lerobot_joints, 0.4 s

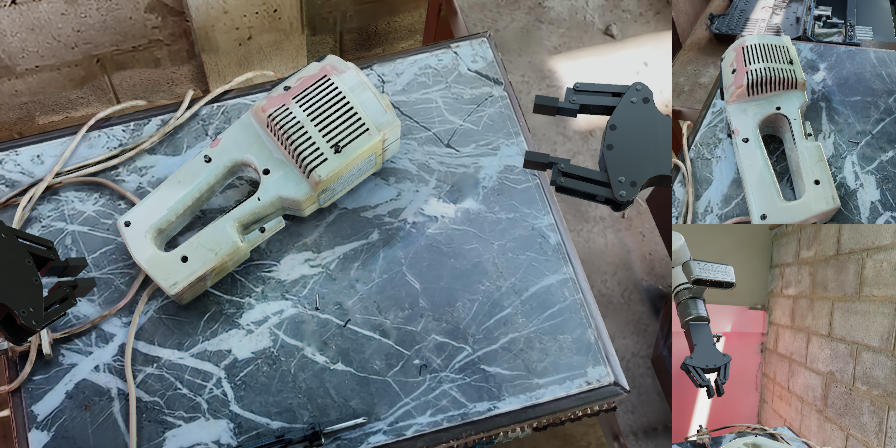R joints 5 82 -74 -77 -47 -78 94, 380 -206 190, 48 87 -11, 88 -47 11, 38. L joints -45 -64 97 73 69 87 -123, 387 148 129, 13 -66 -74, -98 -19 0, 13. Camera 119 21 790, 36 -10 -93, -26 -96 0
{"right_j1.pos": 4.7, "right_j2.pos": 81.6, "right_j3.pos": -74.1, "right_j4.pos": -76.9, "right_j5.pos": -47.1, "right_j6.pos": -77.8, "right_j7.pos": 94.3, "right_grip.pos": 62, "left_j1.pos": -44.7, "left_j2.pos": -64.0, "left_j3.pos": 96.9, "left_j4.pos": 73.1, "left_j5.pos": 69.0, "left_j6.pos": 87.2, "left_j7.pos": -123.2, "left_grip.pos": 20}

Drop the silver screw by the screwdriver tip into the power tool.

{"right_j1.pos": 4.5, "right_j2.pos": 81.5, "right_j3.pos": -73.9, "right_j4.pos": -76.9, "right_j5.pos": -46.9, "right_j6.pos": -78.0, "right_j7.pos": 94.4, "right_grip.pos": 65, "left_j1.pos": -44.7, "left_j2.pos": -64.0, "left_j3.pos": 96.9, "left_j4.pos": 73.1, "left_j5.pos": 69.0, "left_j6.pos": 87.2, "left_j7.pos": -123.2, "left_grip.pos": 19}
